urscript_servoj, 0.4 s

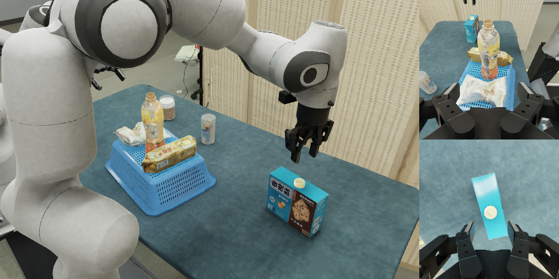R joints 16 8 -29 -117 4 124 -132, 558 -372 241, -1 0 -100, 95 -31 0, 50. L joints 143 42 -120 -149 -21 116 62, 376 242 307, 9 -80 -59, -99 -11 0, 85. Camera -112 -692 754, 59 59 -55, 70 -71 0
servoj([0.2858, 0.1367, -0.5145, -2.0410, 0.0757, 2.1571, -2.3086]) # right
rq_move(106) # right
servoj([2.4949, 0.7292, -2.1008, -2.6034, -0.3621, 2.0250, 1.0838]) # left
rq_move(0) # left

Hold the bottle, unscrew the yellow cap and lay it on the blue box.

halt
